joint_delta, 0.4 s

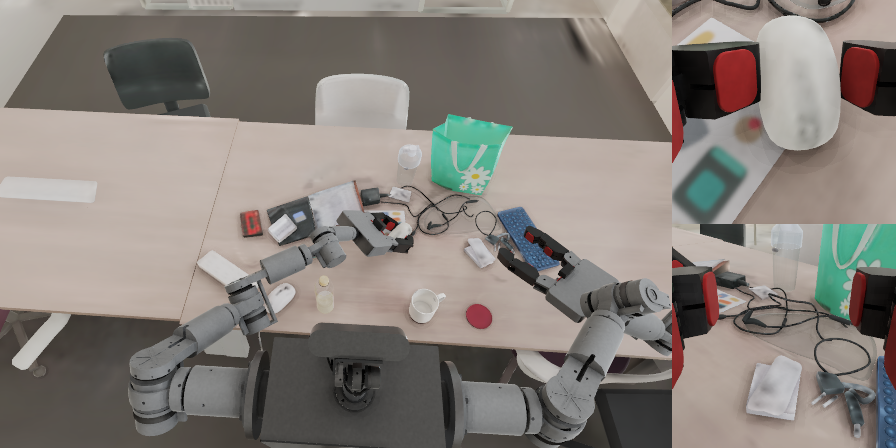R joints -15 50 33 52 -38 -123 48, 550 -522 194, 76 63 -18, 64 -77 4, 106. L joints -137 -113 153 -41 -27 35 -9, 675 -165 41, 46 -61 -65, -80 -59 -1, 28. Camera -147 21 1364, 53 3 -84, 6 -100 0

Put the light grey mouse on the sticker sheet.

R497503502502501502499499 L507491499524501479512528
